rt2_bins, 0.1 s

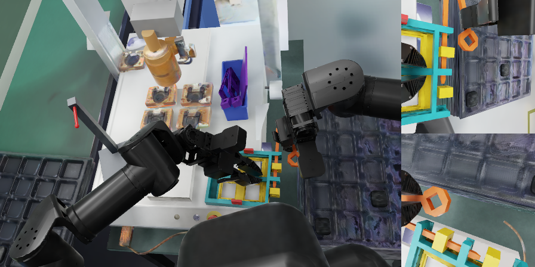R 422 -197 40, 16 -4 -99, 11 99 -3, 9. L 373 -79 38, -26 -60 -76, -92 39 1, 11. Camera -1 -9 967, 50 3 -86, -25 -95 -18

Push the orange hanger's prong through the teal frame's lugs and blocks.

0 125 129 128 128 128 128 255 128 128 128 128 128 127 255
